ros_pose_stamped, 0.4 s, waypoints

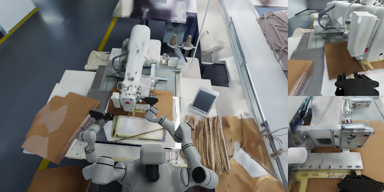R 519 19 16, 50 0 -86, 1 -100 0, 0. L 423 322 99, 77 -17 -62, -20 -98 2, 32. Camera -147 42 1201, 57 3 -82, 8 -100 1
right_pose: {position: {x: 0.5189, y: 0.0185, z: 0.0157}, orientation: {x: 0.966, y: 0.007, z: 0.260, w: 0.000}}
right_gripper: {position: 0.0000}
left_pose: {position: {x: 0.4228, y: 0.3218, z: 0.0989}, orientation: {x: 0.896, y: -0.085, z: 0.433, w: 0.054}}
left_gripper: {position: 0.0317}

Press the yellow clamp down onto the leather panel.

right_pose: {position: {x: 0.5136, y: 0.0148, z: 0.0380}, orientation: {x: 0.966, y: 0.005, z: 0.257, w: 0.002}}
left_pose: {position: {x: 0.4133, y: 0.3143, z: 0.0917}, orientation: {x: 0.921, y: 0.037, z: 0.388, w: 0.008}}
left_gripper: {position: 0.0211}
